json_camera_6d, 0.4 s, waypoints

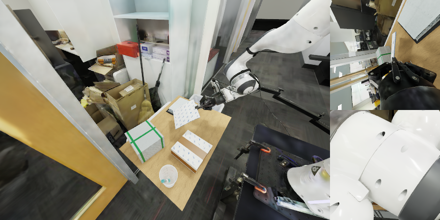R 211 -16 748, -85 40 33, 52 62 59, 2. Camera 753, -5 -71 -70
{"arm": {"position": [0.211, -0.016, 0.748], "rotation": [-0.030, -0.679, 0.734, 0.520, 0.616, 0.591], "gripper": 0.002}}

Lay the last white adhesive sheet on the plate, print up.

{"arm": {"position": [0.208, -0.067, 0.816], "rotation": [0.514, -0.624, 0.588, 0.430, 0.781, 0.453], "gripper": 0.000}}
